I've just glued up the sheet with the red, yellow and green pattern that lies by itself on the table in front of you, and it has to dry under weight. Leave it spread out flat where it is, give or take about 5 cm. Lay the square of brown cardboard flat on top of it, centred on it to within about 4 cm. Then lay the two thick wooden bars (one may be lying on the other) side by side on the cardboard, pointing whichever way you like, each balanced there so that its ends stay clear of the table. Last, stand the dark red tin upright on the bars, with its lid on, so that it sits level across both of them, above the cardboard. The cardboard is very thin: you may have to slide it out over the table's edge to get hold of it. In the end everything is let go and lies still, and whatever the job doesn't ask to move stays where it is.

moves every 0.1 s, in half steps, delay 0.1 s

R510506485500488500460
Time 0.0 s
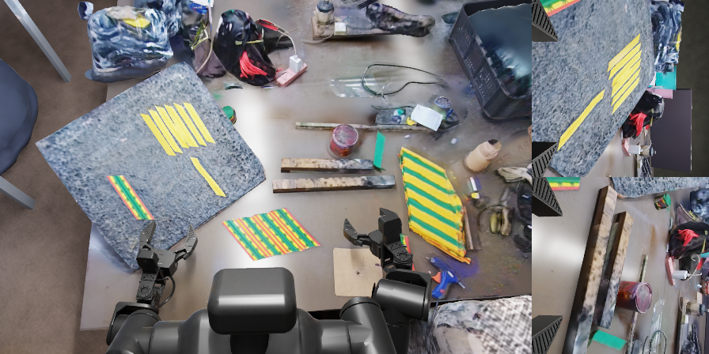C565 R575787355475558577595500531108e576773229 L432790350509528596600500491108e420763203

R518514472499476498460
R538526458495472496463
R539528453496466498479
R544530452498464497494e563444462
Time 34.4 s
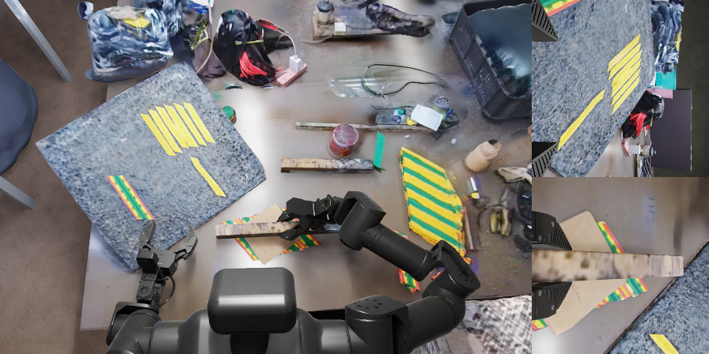C565 R513806346443582497494500600036e612744288 L432790350509528596600500491108e420763203

R476516480e487524494
R472516477
R481512484
R485510486
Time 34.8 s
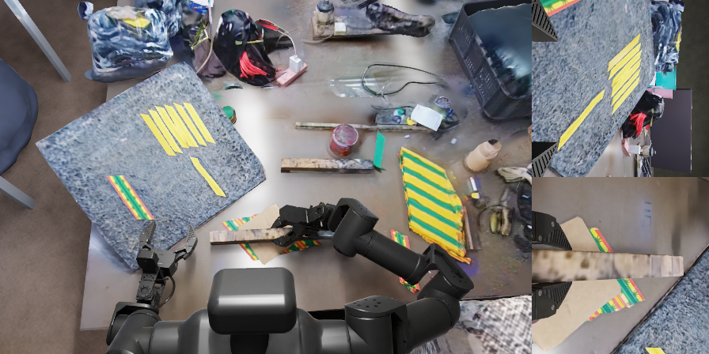C565 R509809342443582497494500600036e610748287 L432790350509528596600500491108e420763203

R487508489
R488508491
R488506491
R487506489
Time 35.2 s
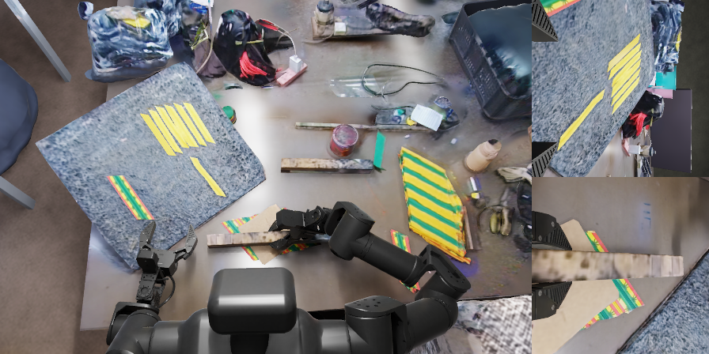C565 R506812339443582497494500600036e609750287 L432790350509528596600500491108e420763203

R488506491
R491504494
R496500498
R497498499
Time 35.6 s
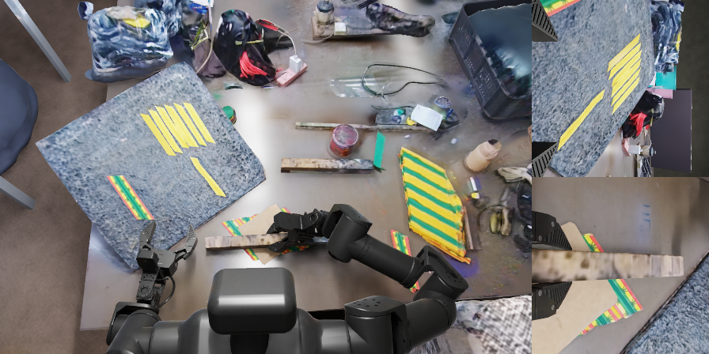C565 R505813338443582496494500600036e608750287 L432790350509528596600500491108e420763203

R497498499
R497498499
R497498502
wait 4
R499510503500502500490
R500520504501504497490
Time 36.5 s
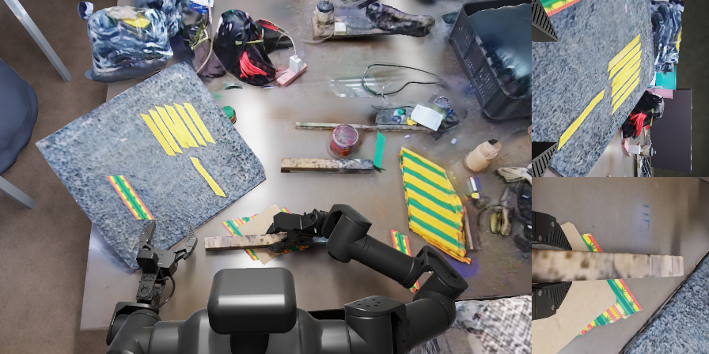C565 R505813338442582497494500600036e608751287 L432790350509528596600500491108e420763203

R500522500
R498518497
R499512498
R498510497
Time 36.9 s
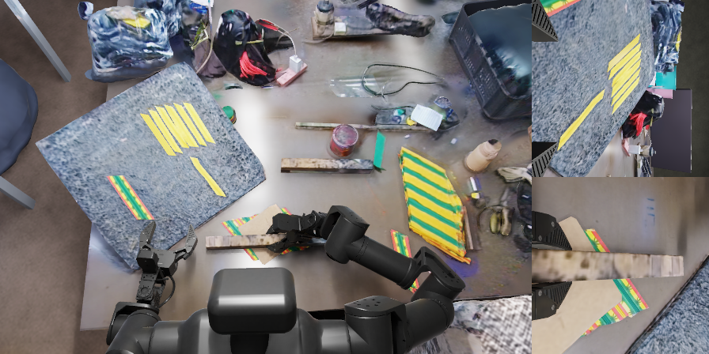C565 R505817339444583498496500600036e607752287 L432790350509528596600500491108e420763203

R498506497499500503514
R498502497499500503510
R502500499500500500508
R504502500
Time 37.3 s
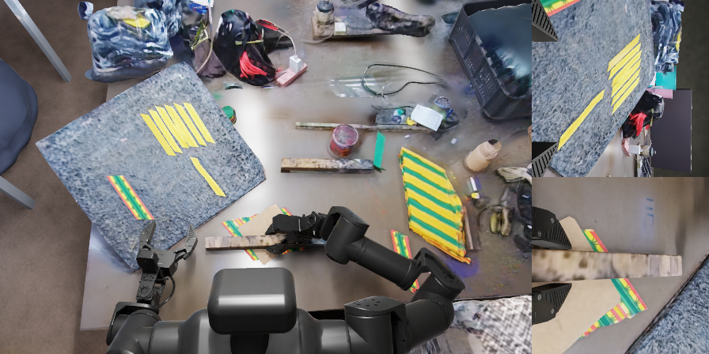C565 R504817339442582498496500600044e607752286 L432790350509528596600500491108e420763203

R522476498
R540450501
R558436523501500497511
R567438541500502496511
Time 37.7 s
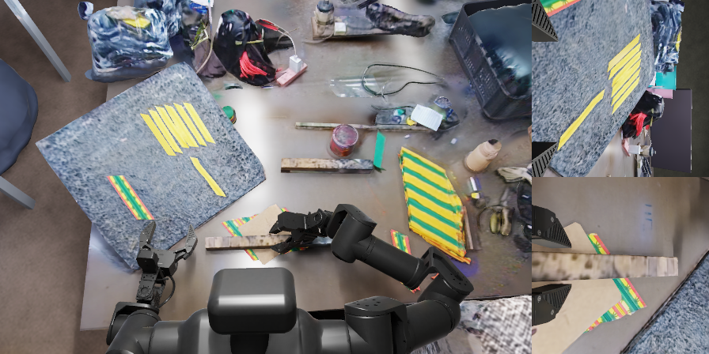C565 R509810339443582497495500600046e610748286 L432790350509528596600500491108e420763203

R560458560503502493508
R548478564503502493500
R542488561501502495500
R527494537
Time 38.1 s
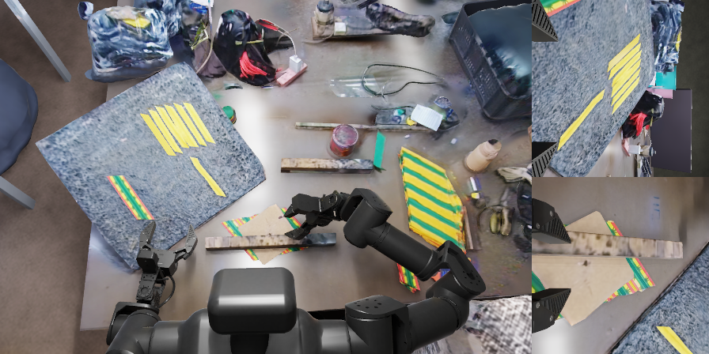C565 R520803350446584498496500600055e613742288 L432790350509528596600500491108e420763203

R526494538500502496500
R533492548
R541488564501502495500
R526494538e491504512
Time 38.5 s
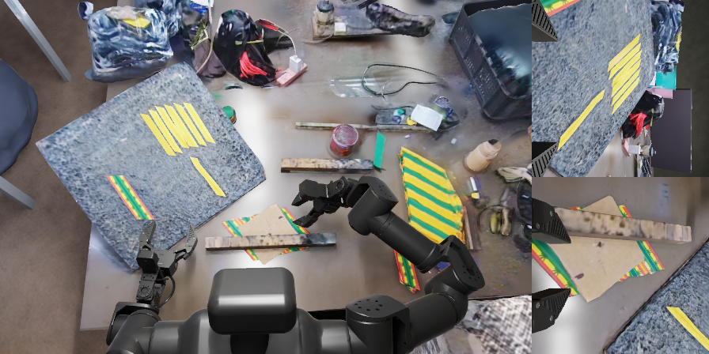C565 R527801359448586499497500600055e613740291 L432790350509528596600500491108e420763203

R522492536501502497500e489506513
R530492545498502497500
R540488562500504496500
R521492539
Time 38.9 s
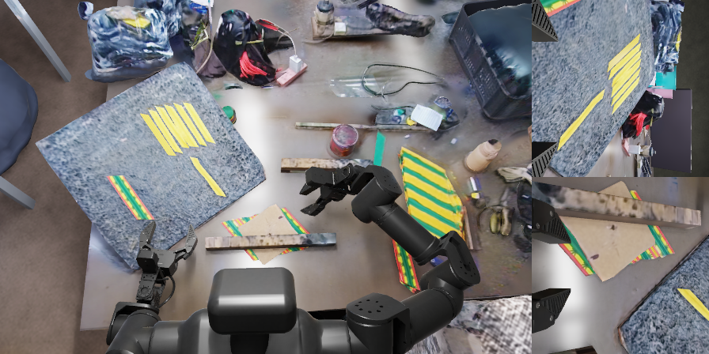C565 R533799368451587499498500600055e611740295 L432790350509528596600500491108e420763203

R523496538501500497500
R533496548499500494500
R542492561499504494500
R521494539
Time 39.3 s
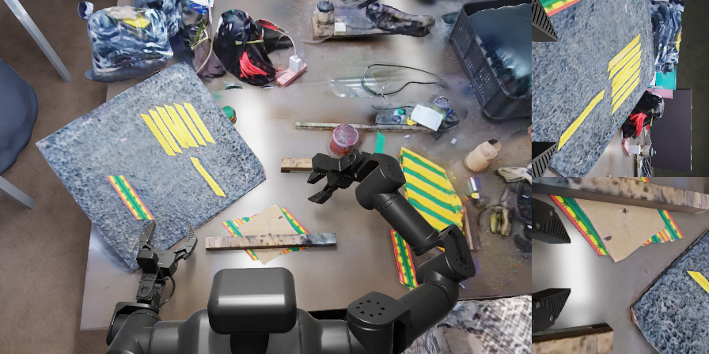C565 R540798378454589500499500600055e608739299 L432790350509528596600500491108e420763203

R523498538501500497500
R532502549500500496500
R542500561499502494500
R523500535
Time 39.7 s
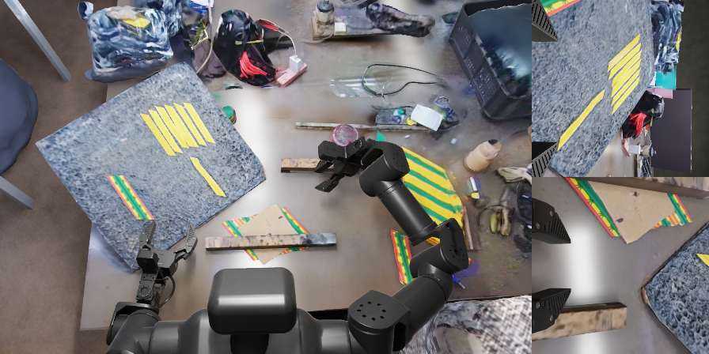C565 R546798387456590500500500600055e604738304 L432790350509528596600500491108e420763203

R523502538501502497500
R532506549500502496500
R538506554500502496500
R523504538
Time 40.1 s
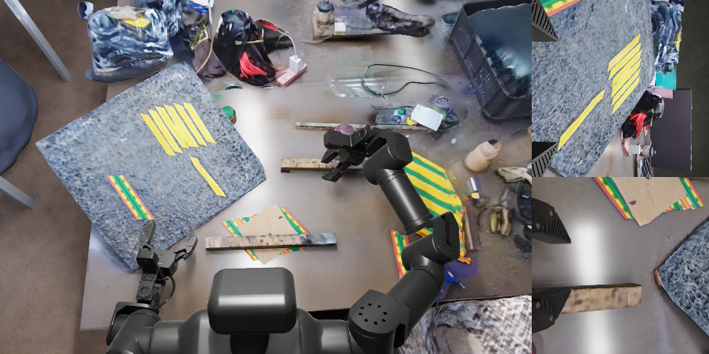C565 R553798398459591501501500600055e599736311 L432790350509528596600500491108e420763203

R519506528500502496500
R518508526
R516506526
R515506521
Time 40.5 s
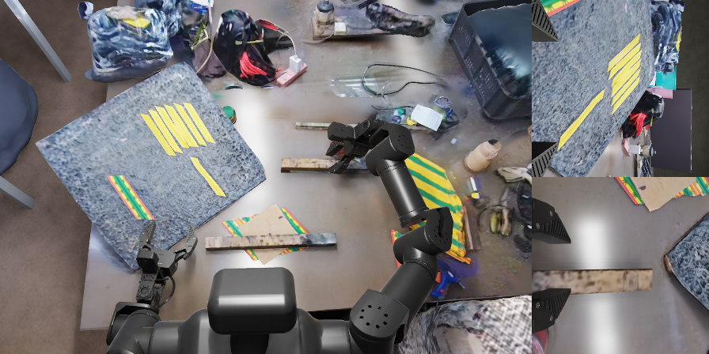C565 R556799403461592501502499600055e595735315 L432790350509528596600500491108e420763203

R513504518499502498500
R510504513
R506502510
R508504509499500498500
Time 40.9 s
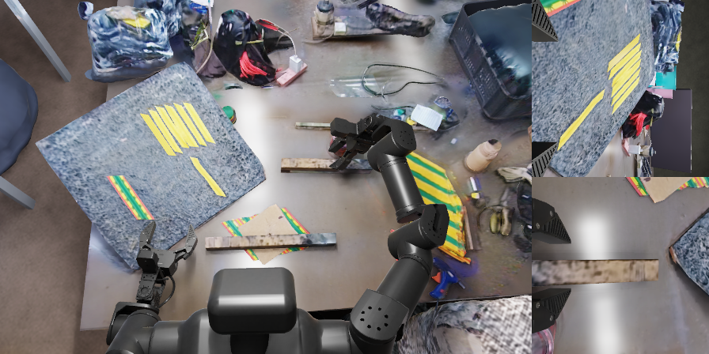C565 R559800407461592501503500600055e592734318 L432790350509528596600500491108e420763203

R509504511
R506504510
R504502507
hold
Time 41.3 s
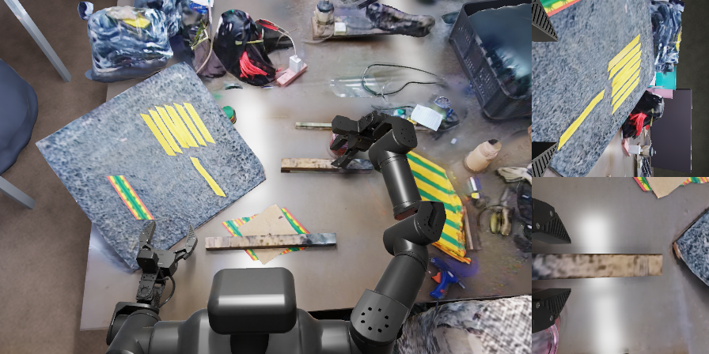C565 R560800409462592501503500600055e589732320 L432790350509528596600500491108e420763203

Re504490502
Re505492501
R508502498
hold
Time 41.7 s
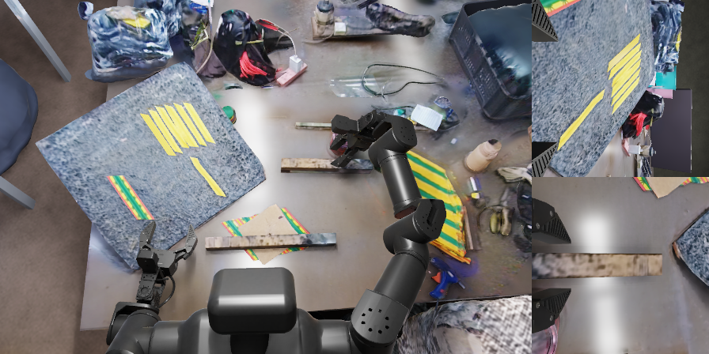C565 R560800409462593501502500600055e589731320 L432790350509528596600500491108e420763203

hold
hold
hold
hold
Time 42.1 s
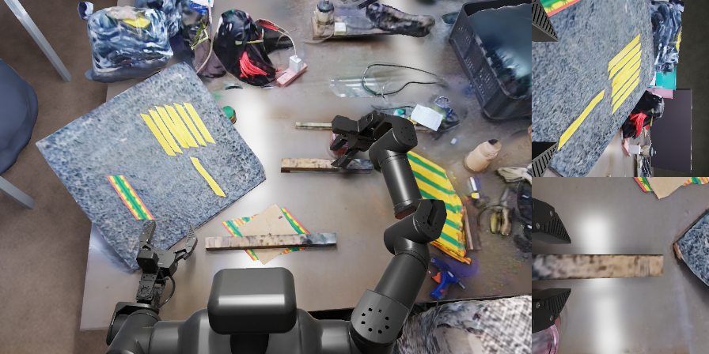C565 R560801409462593501502500600055e589731320 L432790350509528596600500491108e420763203

hold
hold
R496528500499500498500
R491558501
R484568496
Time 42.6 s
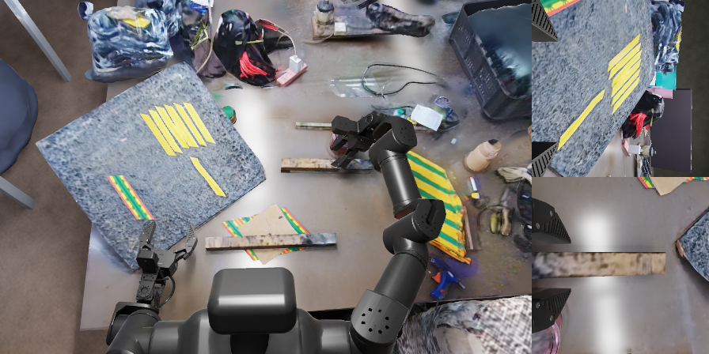C565 R560805410463593502503499600055e587732321 L432790350509528596600500491108e420763203

R482564494
R484554496
R482550497
R489530497499498498460
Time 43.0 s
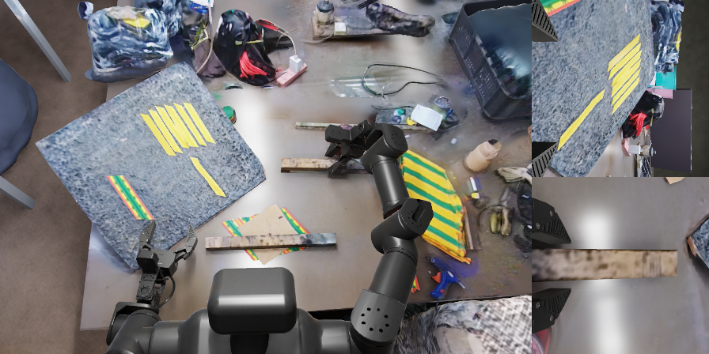C565 R557815410463593501503500600055e582735322 L432790350509528596600500491108e420763203

R493510497499498498460
R497500499500500500460
R499502498500500500472
R499502498500500500476
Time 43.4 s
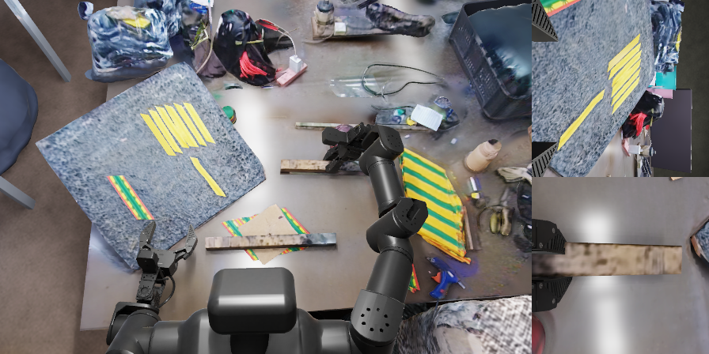C565 R556818409463593501502500600025e579736323 L432790350509528596600500491108e420763203

R499502498500500500476
R496470493500498500476
R494438487
R473426467
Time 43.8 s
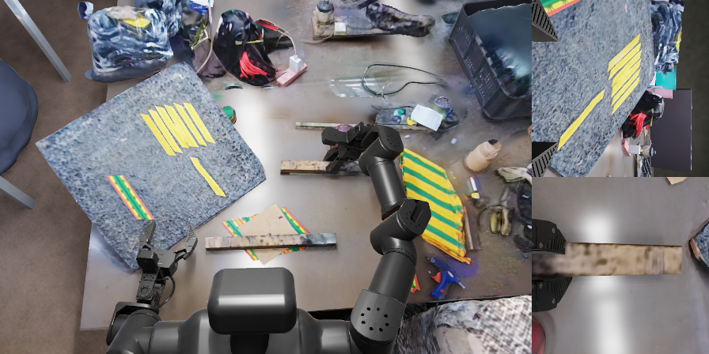C565 R556813408464593500502501600025e585736320 L432790350509528596600500491108e420763203

R453434446
R443466436501494502490
R444488443501494502490
R448498445
